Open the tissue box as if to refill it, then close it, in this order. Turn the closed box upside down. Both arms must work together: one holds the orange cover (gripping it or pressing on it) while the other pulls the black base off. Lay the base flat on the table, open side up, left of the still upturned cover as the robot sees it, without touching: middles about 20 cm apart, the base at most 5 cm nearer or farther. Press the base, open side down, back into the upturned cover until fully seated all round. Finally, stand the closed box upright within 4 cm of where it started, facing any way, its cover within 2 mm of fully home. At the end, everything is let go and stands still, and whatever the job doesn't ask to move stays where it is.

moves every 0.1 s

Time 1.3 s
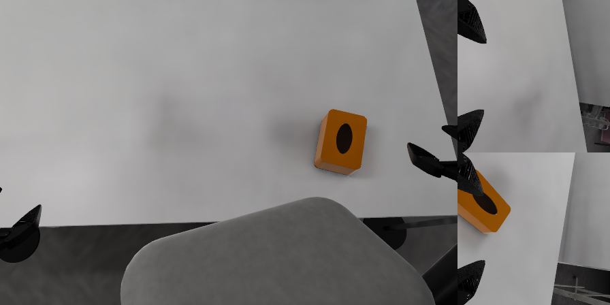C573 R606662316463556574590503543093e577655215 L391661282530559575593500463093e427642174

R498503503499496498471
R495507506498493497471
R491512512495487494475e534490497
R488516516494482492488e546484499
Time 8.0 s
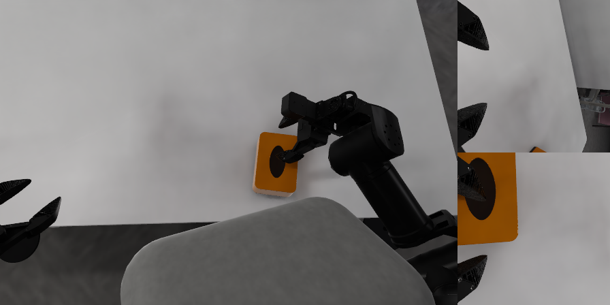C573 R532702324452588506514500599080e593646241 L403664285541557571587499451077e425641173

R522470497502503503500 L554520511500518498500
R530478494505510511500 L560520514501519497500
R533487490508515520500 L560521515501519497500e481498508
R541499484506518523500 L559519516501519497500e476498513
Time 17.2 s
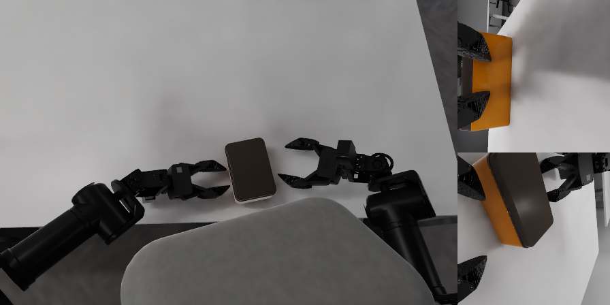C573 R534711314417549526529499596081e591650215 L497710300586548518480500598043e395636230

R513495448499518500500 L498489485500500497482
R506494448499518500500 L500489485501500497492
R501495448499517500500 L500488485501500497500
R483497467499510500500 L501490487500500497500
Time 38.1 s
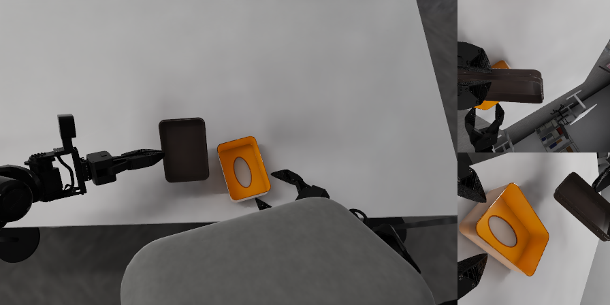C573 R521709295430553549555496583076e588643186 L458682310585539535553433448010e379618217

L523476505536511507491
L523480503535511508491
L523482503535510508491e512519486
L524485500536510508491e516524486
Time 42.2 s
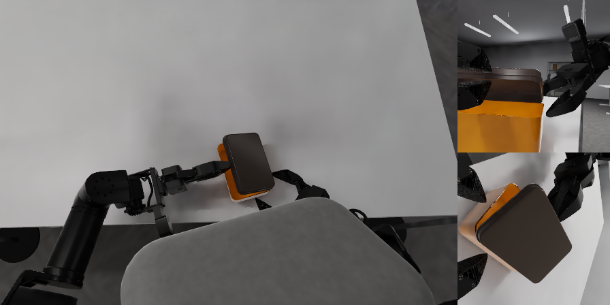C573 R521709295430553549555496583076e588643186 L499692305596499528501600500010e416651224

L495513498
L494515498
L494515498
L495515498
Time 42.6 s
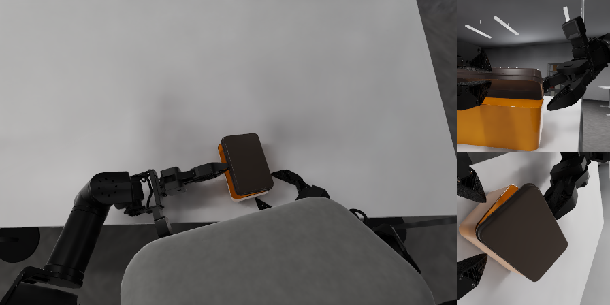C573 R521709295430553549555496583076e588643186 L498694304596497528503600500011e416651226

L497511498
L498508498
L498506498
L498506498
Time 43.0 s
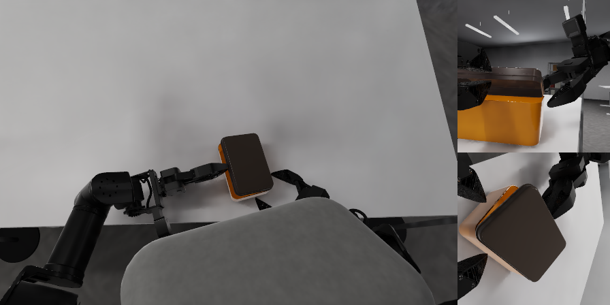C573 R521709295430553549555496583076e588643186 L497696304596498528502600500011e416651226

L498506498
L499505498
L499504498
L500503499
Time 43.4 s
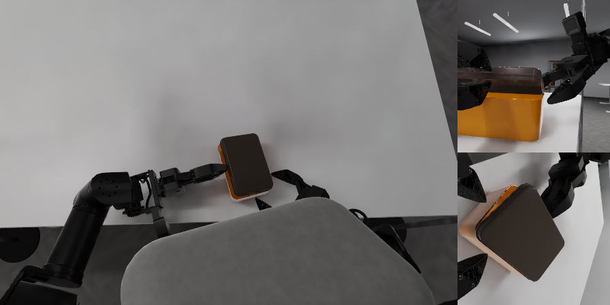C573 R521709295430553549555496583076e588643186 L497697304596499528501600500011e416651226

hold
hold
hold
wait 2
L500500500501501499514
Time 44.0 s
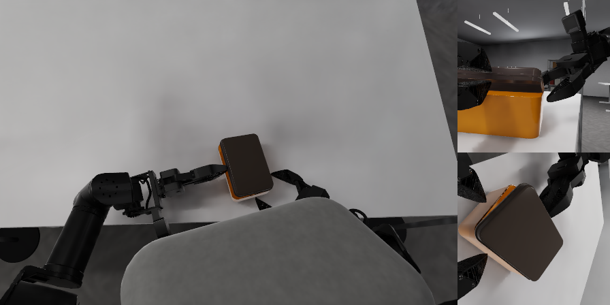C573 R521709295430553549555496583076e588643186 L497698304596500527500600500011e416651226

L499502500501501499507
L498503501
L497504501
L495504500
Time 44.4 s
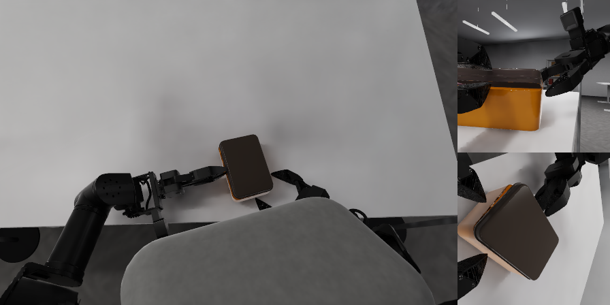C573 R521709295430553549555496583076e588643186 L496700303596500527500600500017e416651227

L493503500
L489498500
L486493499501500501500
L489487498509502506500
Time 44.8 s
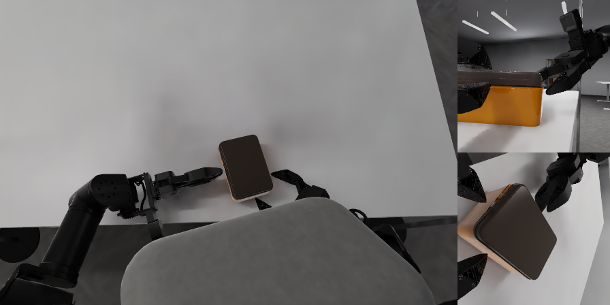C573 R521709295430553549555496583076e588643186 L493700302596500526499600500017e414650227

L493485499515504510500
L498478501522507514500
L500475501526509518500
L507478502529510520500
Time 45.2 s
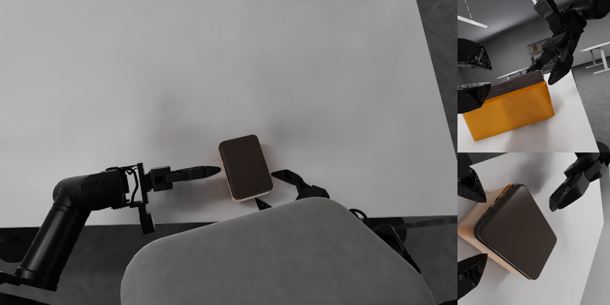C573 R521709295430553549555496583076e588643186 L492693303596518519476591535017e406646223

L513484503531511521500
L522490503531512521500
L526494504530512520500
L527495504530512520500
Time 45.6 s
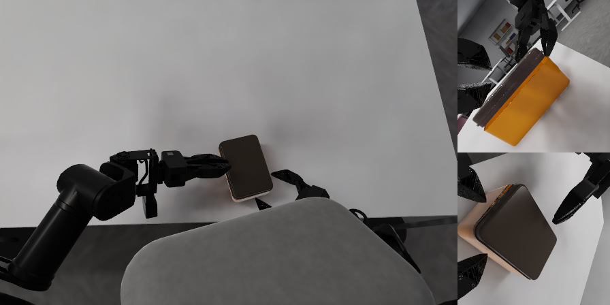C573 R521709295430553549555496583076e588643186 L499692306589542519459555573017e402643224

L527496504530512520500
L526499503527511518500
L524502501523510516500e499495519
L515512498513506509500e500497512
